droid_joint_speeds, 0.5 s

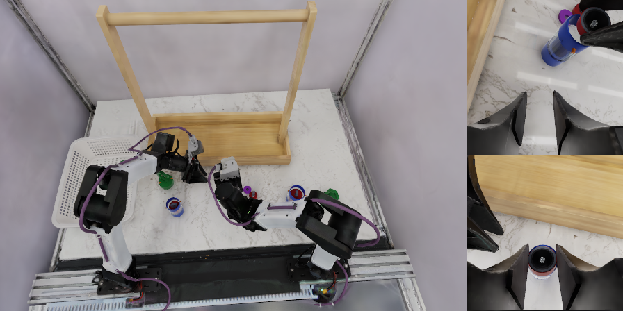R joints 57 96 41 32 45 14, 312 -21 106, 94 17 -29, 19 -98 3, 32. L joints -18 114 67 -15 59 37, 340 58 57, -2 -89 -46, -93 -15 33, 30. Camera -105 -36 965, 50 -2 -87, -6 -100 -1

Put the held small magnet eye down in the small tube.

[0.00, 0.00, 0.00, 0.01, 0.00, 0.00, 1.00, 0.00, 0.00, 0.00, 0.00, 0.00, 0.00, 0.64]
